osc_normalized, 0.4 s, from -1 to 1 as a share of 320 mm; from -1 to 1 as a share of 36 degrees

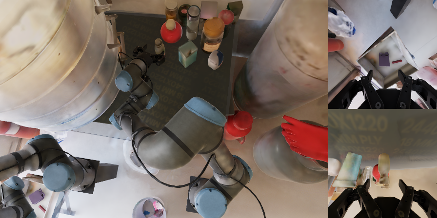R 656 25 645, 79 -21 -58, 26 97 1, 87. L -192 654 397, -6 6 -100, -66 -75 0, 79. Camera 139 -179 1681, 21 11 -97, 15 -99 -8

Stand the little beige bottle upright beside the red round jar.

[-0.006, 0.003, 0.016, 0.007, -0.003, 0.001, -1.00, 0.000, 0.000, 0.000, 0.000, 0.000, 0.000, -0.82]
